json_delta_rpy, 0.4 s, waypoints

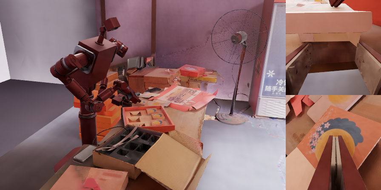R 268 194 65, 40 63 -67, 61 -73 -32, 0. L 183 201 19, 96 -3 -26, -4 -100 -1, 44. Camera 977 -1679 846, -32 88 -34, 94 34 0

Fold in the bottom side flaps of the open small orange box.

{"right": {"position": {"x": 0.1, "y": 0.3, "z": -0.3}, "rotation": {"roll": -0.1, "pitch": -0.1, "yaw": -0.1}}, "left": {"position": {"x": 1.7, "y": -20.8, "z": -0.6}, "rotation": {"roll": -0.1, "pitch": 0.4, "yaw": -0.6}}}
